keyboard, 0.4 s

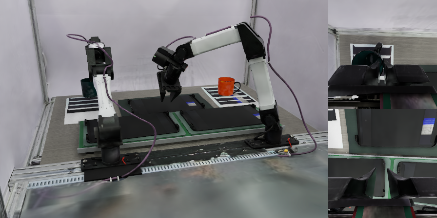R 12 451 1238, -24 78 58, 96 9 27, 37. L -344 458 1519, -19 69 70, 96 0 26, 8. Camera 565, 0 38 93, 100 0 0

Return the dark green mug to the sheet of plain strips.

R> r1 L> d1 f19 k2 x8
